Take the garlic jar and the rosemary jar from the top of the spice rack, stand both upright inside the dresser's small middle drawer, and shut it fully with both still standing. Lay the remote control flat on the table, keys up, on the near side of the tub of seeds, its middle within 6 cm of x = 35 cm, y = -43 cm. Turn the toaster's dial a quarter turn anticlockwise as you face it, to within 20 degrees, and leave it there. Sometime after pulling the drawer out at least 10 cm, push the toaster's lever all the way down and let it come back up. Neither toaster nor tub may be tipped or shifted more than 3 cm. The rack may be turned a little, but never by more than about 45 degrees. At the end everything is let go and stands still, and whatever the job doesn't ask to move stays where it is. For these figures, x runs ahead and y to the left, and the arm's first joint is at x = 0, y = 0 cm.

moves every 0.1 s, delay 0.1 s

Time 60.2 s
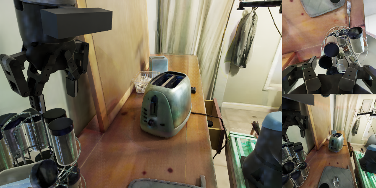C526 R458541325482598510449500414058

R498538498
R500544499
R501537499
R501530500
R501520500
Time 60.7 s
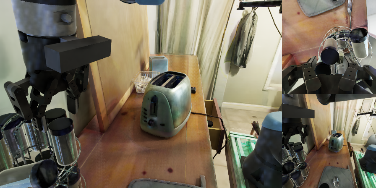C526 R458551324482598510449500414058

R501512500
R501507500500500500460
R501505500500500500460
R501503500500500500460
R501503500
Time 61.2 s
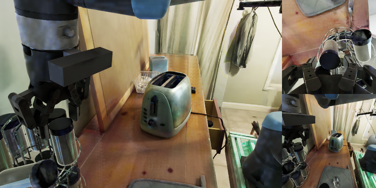C526 R458554324482598510450499414049

R502502500501500499460
R502502500501500499460
R502502500500500499460
R501502500500500499460
R501502500
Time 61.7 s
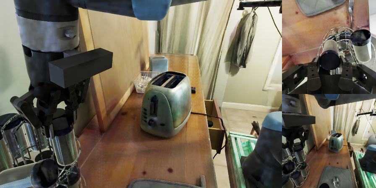C526 R458554324482598510450500414041

R501502500
R501502500
R501502500
R501502500
R501502500
R501502500
R501502500
R501502500
R501491500
R501480500
R501462500
R501446500
R505431501
R509420502
R524428516
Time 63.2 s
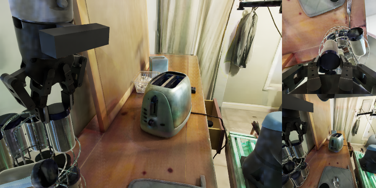C526 R458541324483598510450500414041

R537439529
R549463546500499501490
R557483559
R559498569500498501490
R560507576500497500490
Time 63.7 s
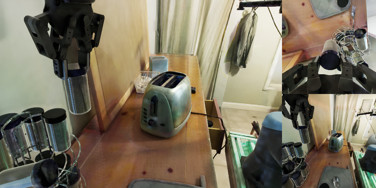C526 R470528336482598510450500413041

R556509581500497500490
R553510585500497500490
R549508588500497500490
R546507590500497500490
R543506591500496500490
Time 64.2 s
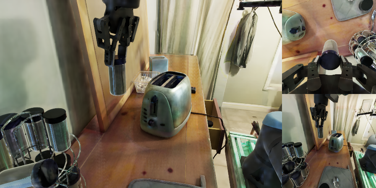C526 R486531361482598509453500412041

R542505592500496500490
R542505592500496500490
R542505592500497500490
R542505592500497500490
R542505592500497500490
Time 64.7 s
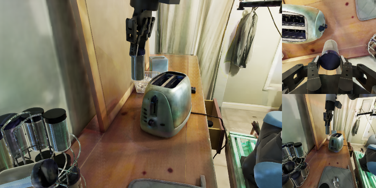C526 R498533389482598509457500410041

R542505592500497500490
R543505592500496500490
R543506592500496500490
R544507592500496500490
R548509588500496500490
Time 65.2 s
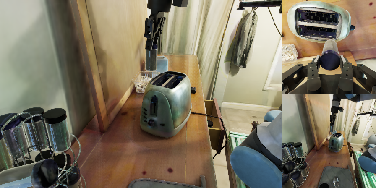C526 R510535416481598508460500408041

R553512585500496500490
R562518575500496500490
R570524566500496501490
R578530550500495501490
R583536537500495501490
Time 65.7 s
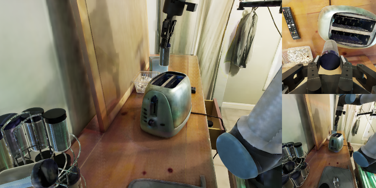C526 R527540440481598507464500407041

R587540523501495500490
R589543513501495500490
R590544506501495500490
R590545502500495500490
R590545500500495500490
